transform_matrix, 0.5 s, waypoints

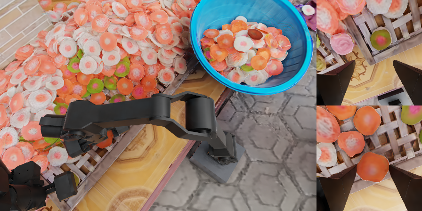R 342 -20 58, 12 -6 -99, -42 -91 0, 61. L 328 192 90, 2 0 -100, -50 -87 -1, 74. Camera 97 -2 696, 24 -32 -92, -80 -60 0
right matrix: 0.898 -0.421 0.125 0.342 -0.417 -0.907 -0.056 -0.020 0.137 -0.002 -0.991 0.058; gripper: 0.061
left matrix: 0.866 -0.499 0.016 0.328 -0.499 -0.867 -0.001 0.192 0.014 -0.008 -1.000 0.090; gripper: 0.074

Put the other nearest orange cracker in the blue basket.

right matrix: 0.856 -0.504 0.115 0.320 -0.500 -0.864 -0.064 -0.086 0.132 -0.003 -0.991 0.136; gripper: 0.058
left matrix: 0.868 -0.495 0.017 0.328 -0.496 -0.869 -0.002 0.182 0.015 -0.007 -1.000 0.092
